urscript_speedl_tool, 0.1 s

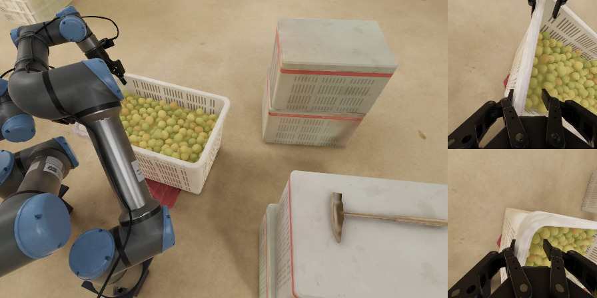R -452 792 895, 38 90 -20, 92 -40 -6, 57. L -525 787 682, 40 85 36, 91 -40 -6, 57. Camera 1073, 0 82 57, 100 0 0

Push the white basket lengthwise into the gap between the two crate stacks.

speedl(in_tool([0.000, 0.000, 0.000, 0.00, 0.00, 0.00]), a=5) # right
rq_move(91) # right
speedl(in_tool([-0.001, -0.005, 0.007, 0.00, 0.00, 0.00]), a=5) # left
rq_move(91) # left
